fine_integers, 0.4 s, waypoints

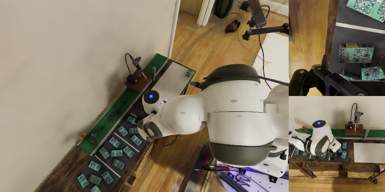R 473 54 44, -1 -16 -99, 100 7 -2, 88. Camera 311 430 993, 27 -43 -86, -85 -53 0
47344,5445,4395,20642,22222,-1894,8778

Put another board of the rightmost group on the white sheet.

47964,5068,2385,20409,22080,-1894,8784
